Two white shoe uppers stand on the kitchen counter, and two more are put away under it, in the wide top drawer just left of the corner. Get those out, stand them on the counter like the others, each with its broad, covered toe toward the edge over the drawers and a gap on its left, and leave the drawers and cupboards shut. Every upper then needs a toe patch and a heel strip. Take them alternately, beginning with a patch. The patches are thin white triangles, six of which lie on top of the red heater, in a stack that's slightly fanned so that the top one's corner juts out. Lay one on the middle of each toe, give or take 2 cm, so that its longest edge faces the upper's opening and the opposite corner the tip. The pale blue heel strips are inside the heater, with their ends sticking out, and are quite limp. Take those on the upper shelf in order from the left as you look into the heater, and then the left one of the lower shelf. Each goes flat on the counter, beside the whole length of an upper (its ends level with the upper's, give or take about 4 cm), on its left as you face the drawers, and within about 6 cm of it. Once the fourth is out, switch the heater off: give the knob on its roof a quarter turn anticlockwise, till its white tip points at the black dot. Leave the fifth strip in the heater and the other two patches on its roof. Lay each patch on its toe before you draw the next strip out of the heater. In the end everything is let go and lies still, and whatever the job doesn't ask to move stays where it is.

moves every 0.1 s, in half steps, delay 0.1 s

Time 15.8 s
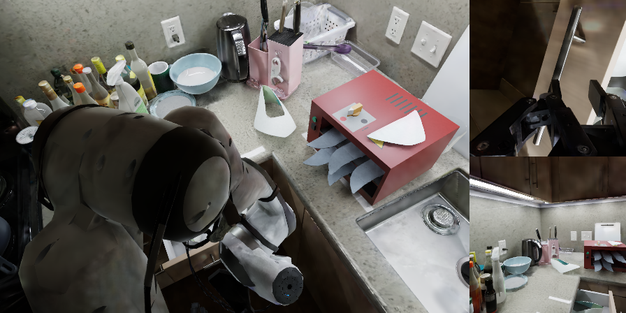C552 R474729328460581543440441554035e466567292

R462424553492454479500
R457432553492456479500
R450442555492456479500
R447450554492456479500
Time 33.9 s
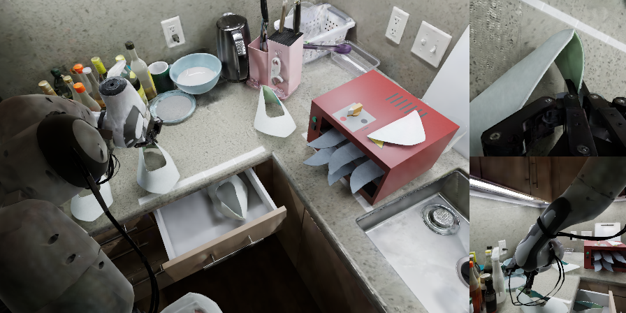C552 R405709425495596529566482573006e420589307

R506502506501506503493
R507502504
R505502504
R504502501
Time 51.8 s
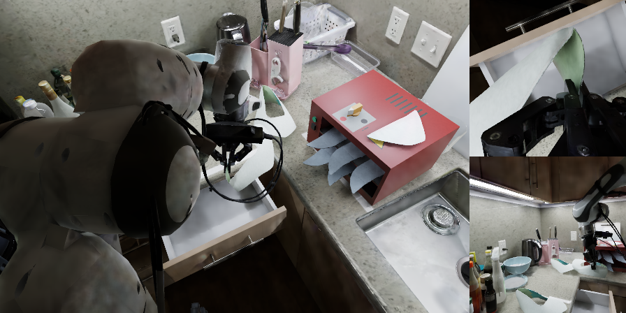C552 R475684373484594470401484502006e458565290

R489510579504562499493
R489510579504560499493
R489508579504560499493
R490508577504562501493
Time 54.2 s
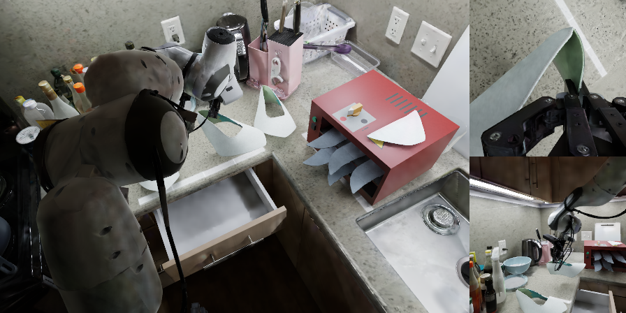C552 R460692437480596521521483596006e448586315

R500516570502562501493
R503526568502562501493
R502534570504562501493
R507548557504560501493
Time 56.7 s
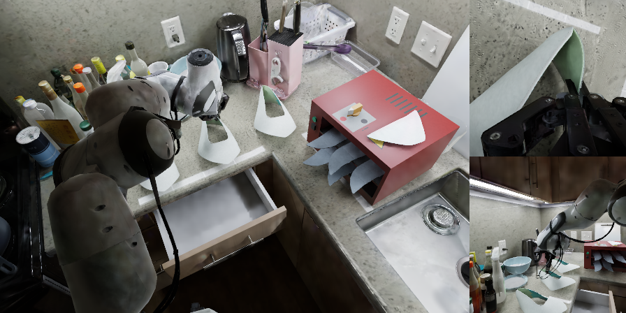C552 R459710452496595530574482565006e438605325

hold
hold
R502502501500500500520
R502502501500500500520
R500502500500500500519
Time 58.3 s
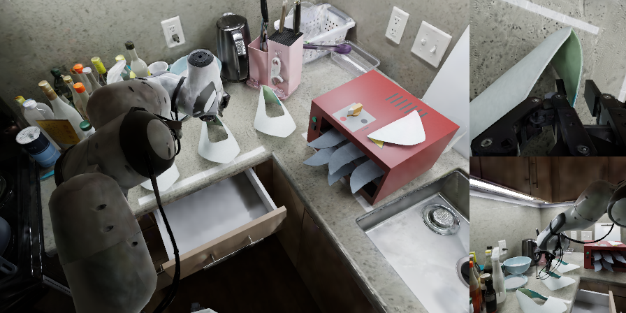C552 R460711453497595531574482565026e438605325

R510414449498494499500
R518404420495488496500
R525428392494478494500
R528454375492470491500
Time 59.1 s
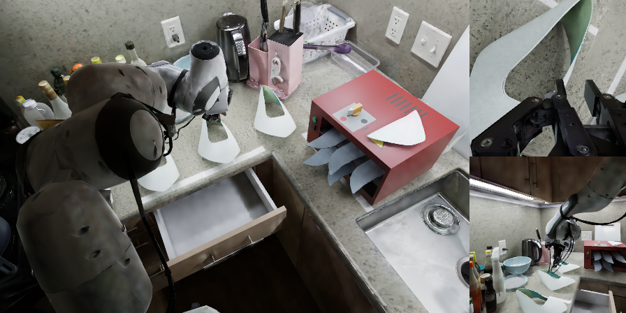C552 R465696438496595530559478577026e440587315

R528494376497464489500
R527492378497462489500
R527492378499462489500
R524490380499462489500
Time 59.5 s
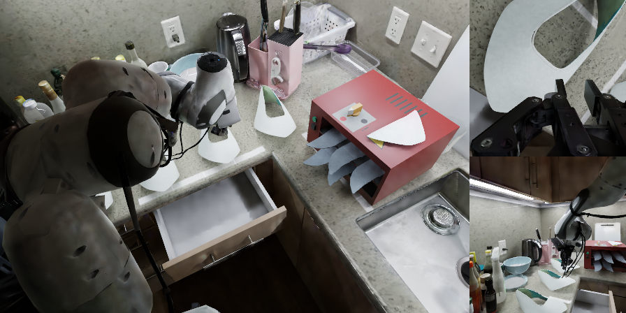C552 R472697422496596528541476588026e443578307

R526492380499462489500
R526492380499462489500
R528492381499464489500
R530490382499464489500
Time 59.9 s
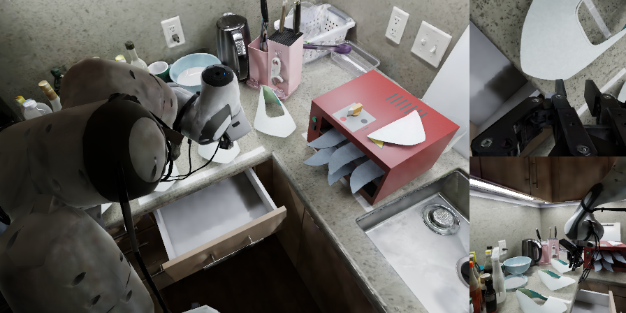C552 R476697408497596527522474594026e447571299

R532492382499462491500
R534496383499462491500
R537502386501462492500
R537510388502464492500
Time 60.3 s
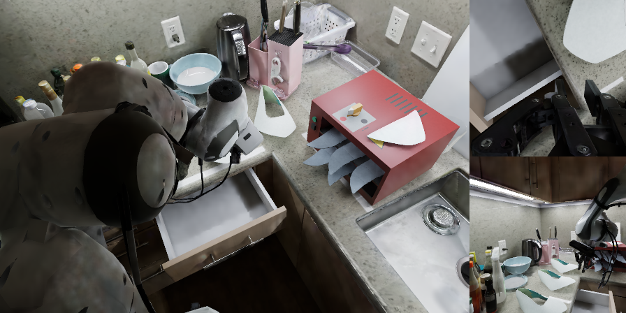C552 R481696394497596526502474597026e452565291

R537520392506468496496
R537528399511472499500
R537536405513476504493
R537542411513478504500
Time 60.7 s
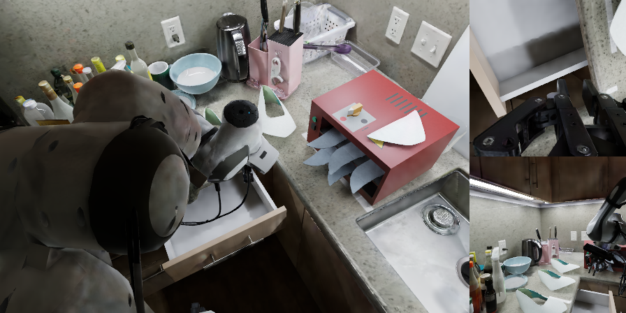C552 R487700381494596529486471595022e457563285

R540546416514478502493
R542548421514478502500
R544550422512478502495
R544556424512478502500
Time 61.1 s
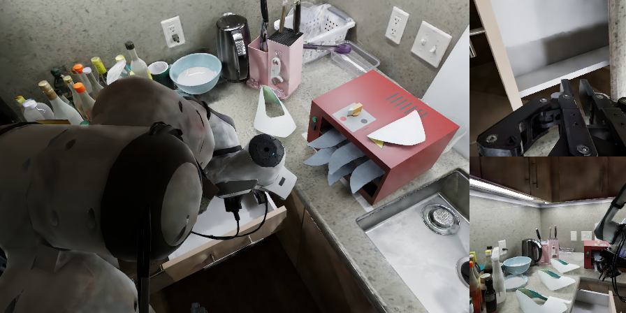C552 R494706370489593535477463590014e460563285

R541558425511478504494
R541560425511478506500
R543562426511480506494
R545562426511480506500
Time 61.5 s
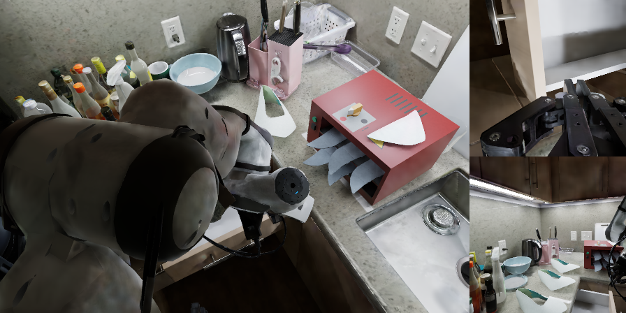C552 R500713360483590540468456584007e464564287

R544566428511480504494
R541570431513478504500
R534582442515484507500
R531590451515492507500
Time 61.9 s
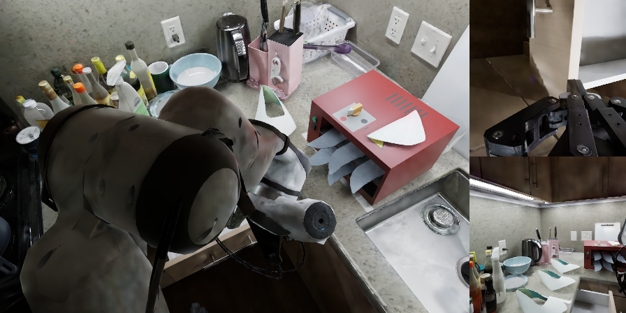C552 R506721350476586545460449576001e469568293

R524600472516502507500
R517608487516510507500
R511614499515514507498
R504618508514516509498e556600586
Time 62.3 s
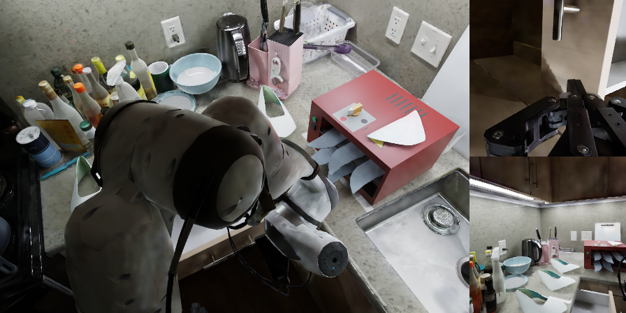C552 R508733347473580554463439570001e476576302

R500616513514516509498e557604577
R499614515514518509498
R499592515512516508498
R497574516508512507498
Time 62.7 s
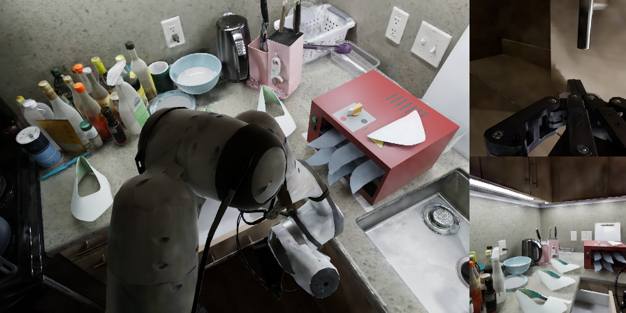C552 R507747350475573563472432567001e482588312

R496548520505508504498
R494528523
R492512525502502501498
R491504522
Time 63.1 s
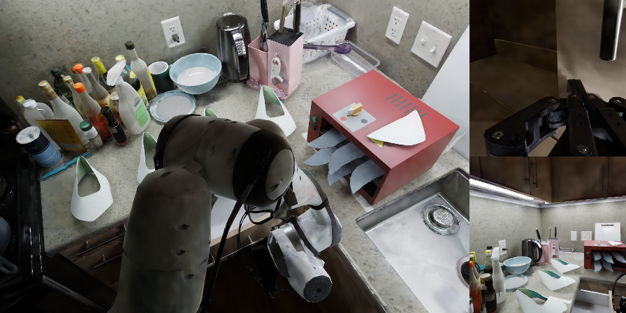C552 R505753354475570567476428565001e485595317

R491502520501502503498
R490502518
R484500529501502503498
R478498541
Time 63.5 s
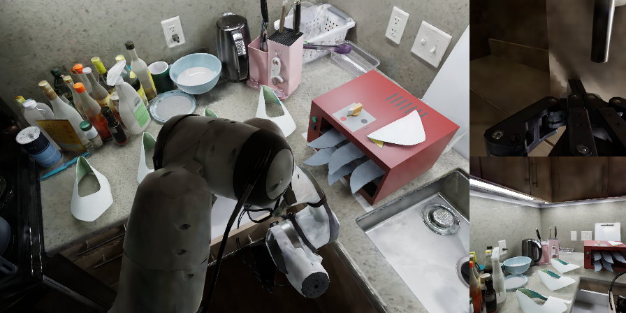C552 R504753357475568569476427564001e485596317

R471498556505500504498
R466500565505500504498
R461502576507500504498
R457504581507500504498
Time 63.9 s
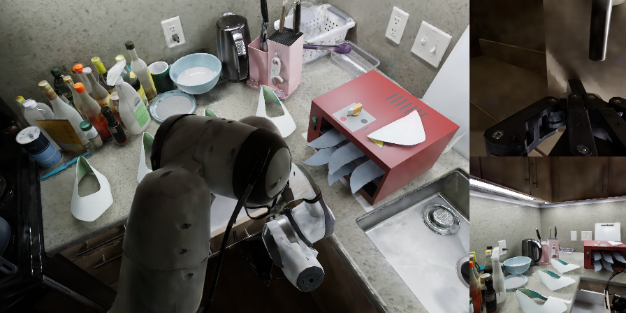C552 R502752364475566571477425562001e484596318

R454506588506500506498
R451506591506500506498
R451508593506502506498
R451510593506502506498
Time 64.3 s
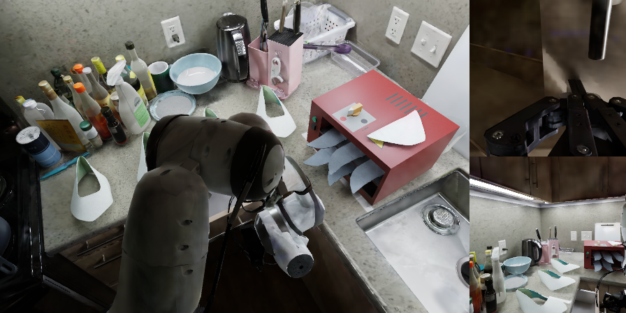C552 R496752376474562574477421557001e481598320

R451512593506502508498
R451512591506500508498
R453514592508500509498
R453514592508502509498
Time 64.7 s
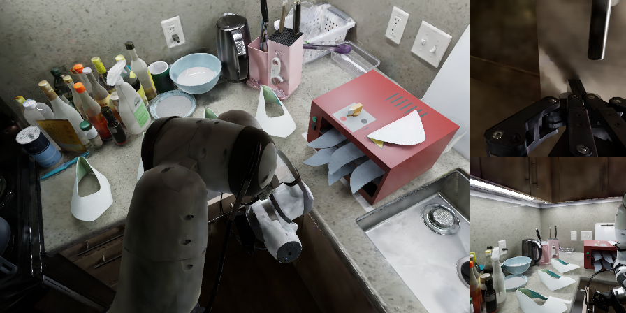C552 R489751389472556578479417552001e479601323

R466514567504502508498
R468514561504502506498
R471514556503502505498
R475516551503502505498
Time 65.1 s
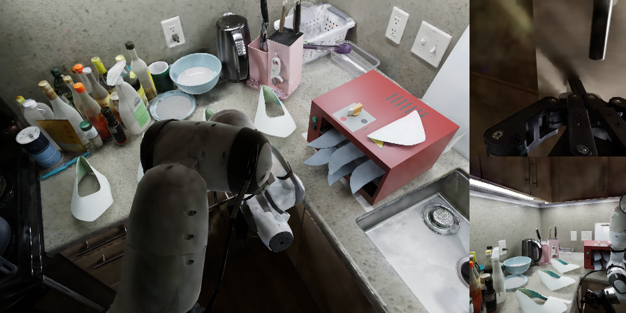C552 R484751400471552581481414548001e477604325

R481516540
R482516536501500504498
R483516532
R484516529501502504498
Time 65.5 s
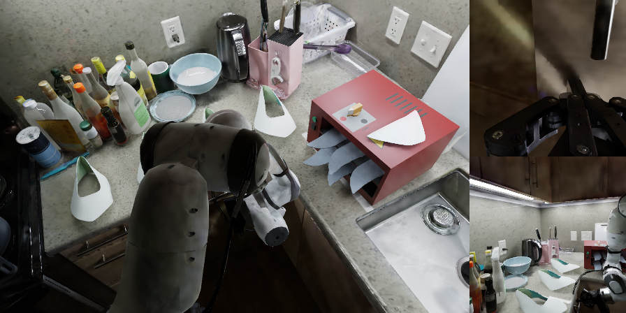C552 R481751405471549582481413545001e476607326

R485516527
R486516525
R488514523499502504498
R488514523
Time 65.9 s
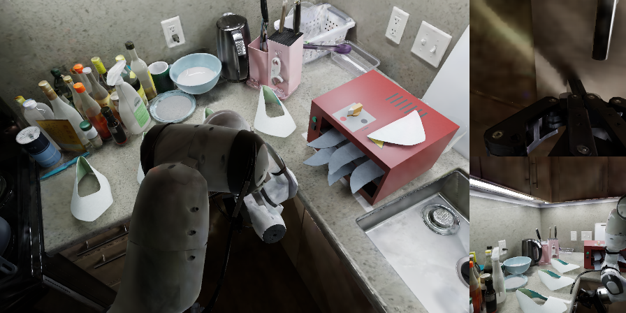C552 R480751409470547583482412544001e475608327

R489514522499500504498
R490514518
R491514514
R491514514
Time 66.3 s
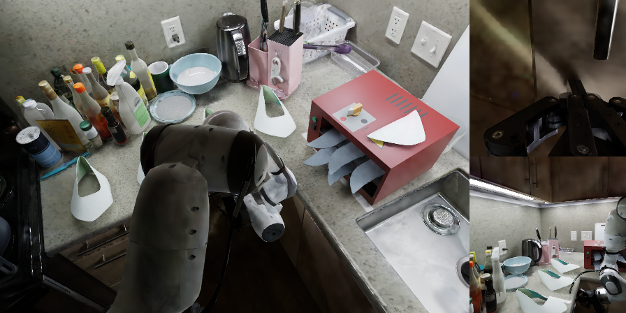C552 R479751410470547583482412543001e475609327

R491514514
R491514514
R491514514
R491514514
R491514514
R491514514
R491514514
R491514514
R491514514
R491514514
R502514494497502503498
R511514474495502503498
R524514447491502501498
R537514419489502501498
R544504398487500500498
R543490388487498500498
R528482413489498501498
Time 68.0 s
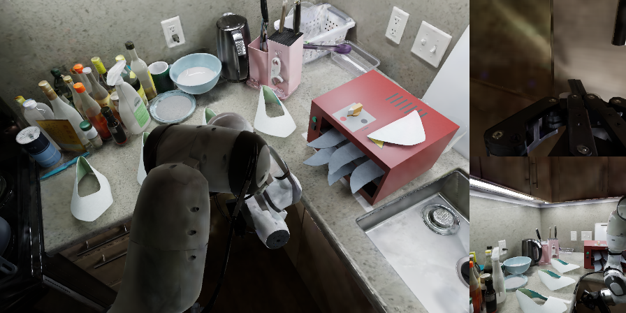C552 R484754402472550582482413547001e477608326

R516444419486494498498
R505412422482490496498
R497378419477488494498
R497358419473490493498
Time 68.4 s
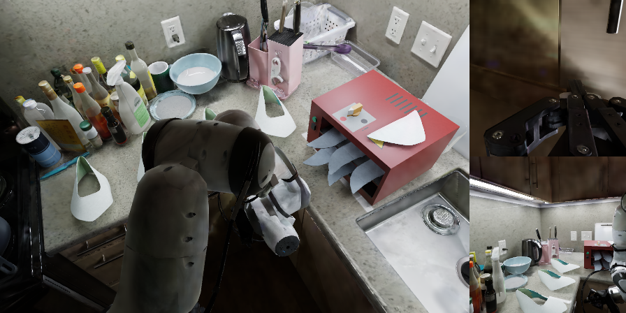C552 R488748393470554579479416550001e478600322

R493346418471490493498
R487344416471490493498
R488346414469490492498
R490350415471492491498
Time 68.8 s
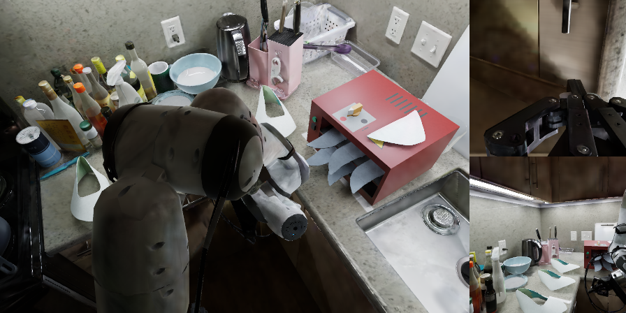C552 R489731388468562572473421556001e474583311

R505352422471496491498
R518354430471498491498
R541362444471504491498
R560370458473510491498
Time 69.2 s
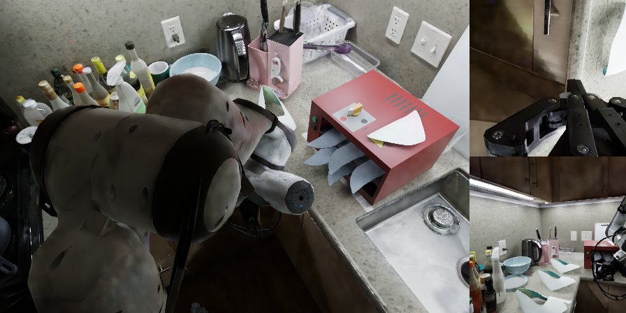C552 R491706380469573560464432564001e468566291

R573380471475514492498
R579390477475516492498
R583396483475516492498
R589396491475516492498
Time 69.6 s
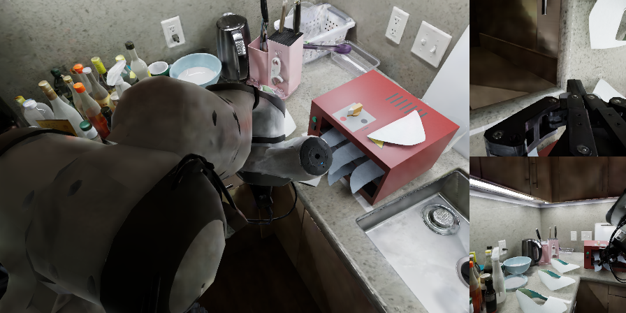C552 R502687379474581552463442572001e466560275

R594396497477518493498
R591398498476516496498
R591404498475516498498
R593408499475516498498
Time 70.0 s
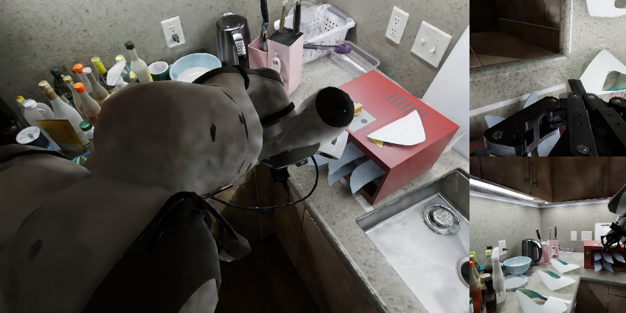C552 R516670380483587546465451580001e466558268

R592428501473516498498
R592448503473516498498
R569476501477512499498
R577498504475514498514
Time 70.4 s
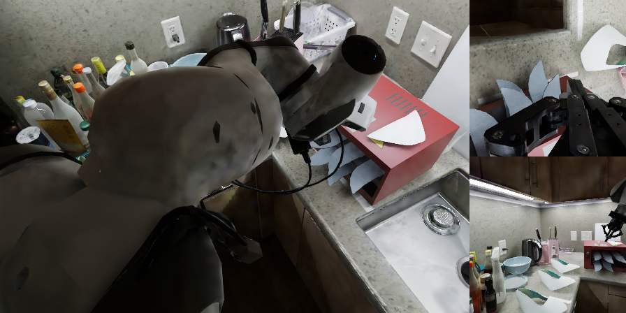C552 R529656381488591539469459586001e467558267

R585512504471516499513
R599518507469518498519
R608522510467520498510
R612524511467520498519
